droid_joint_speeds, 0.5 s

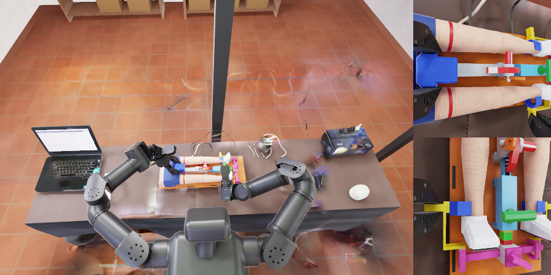R joints -114 -41 139 -140 -149 -21 -58, 358 -121 64, 34 2 -94, 0 -100 -2, 12. L joints -92 53 -99 -93 40 27 -57, 492 146 101, 1 -50 -87, -100 0 -1, 52. Camera -82 -1 1339, 53 -2 -84, -4 -100 0

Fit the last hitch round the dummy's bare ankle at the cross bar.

[0.00, 0.00, -0.01, 0.03, -0.01, 0.03, 0.02, 1.00, 0.00, 0.00, 0.00, 0.00, 0.00, 0.00, 0.00, 0.62]
